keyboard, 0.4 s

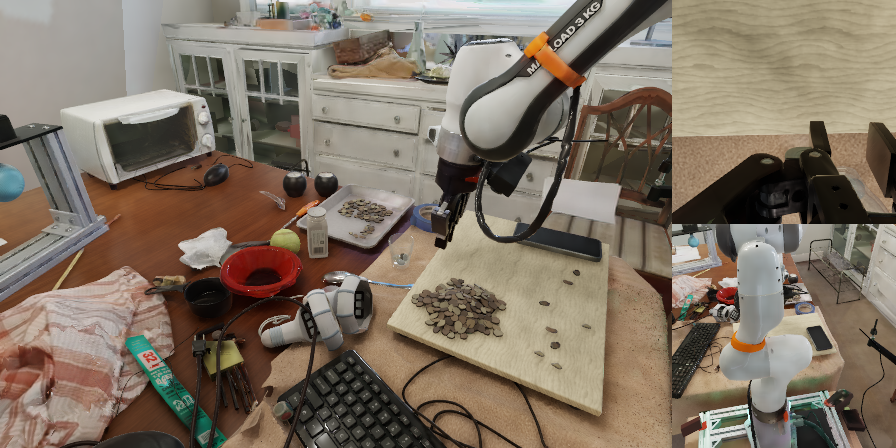R 205 409 637, -4 100 3, -57 1 -82, 27. Camera 501, 0 51 86, 100 0 0

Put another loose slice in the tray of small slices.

> d44 s39 k1 e1 l1 x1
